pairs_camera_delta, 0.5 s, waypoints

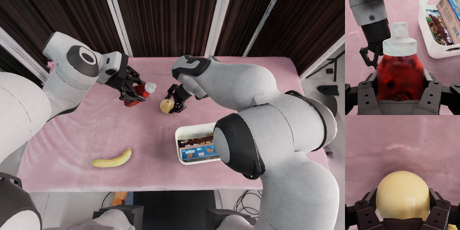R -18 -49 931, -60 49 63, 31 87 -39, 64. L -118 -91 721, 65 32 69, -3 92 -39, 53. Camera 874, -1 -39 -92

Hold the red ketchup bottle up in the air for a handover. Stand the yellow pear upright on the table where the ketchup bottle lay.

R: position x=+4 y=-2 z=+0 rotation rx=+0.1 ry=+0.0 rz=+0.0 grip=+21 | L: position x=+0 y=+0 z=+0 rotation rx=+0.0 ry=+0.0 rz=-0.1 grip=-38
